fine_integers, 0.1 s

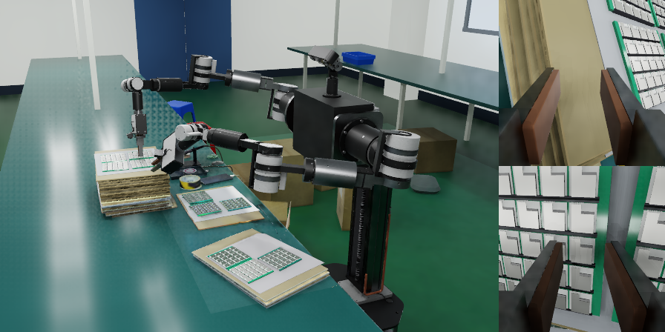R 682 -386 196, 5 26 -96, 1 -96 -26, 22. L 657 -195 201, 51 -61 -60, -24 -77 58, 23. Camera 938 1681 882, -32 -88 -34, -94 34 0
68222,-38644,19622,-28740,-75,-783,2229,65703,-19526,20114,23359,-669,7647,2253

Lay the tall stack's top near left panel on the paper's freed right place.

68325,-38745,19431,-28745,-51,-793,2223,65805,-19602,19904,23358,-660,7629,2250
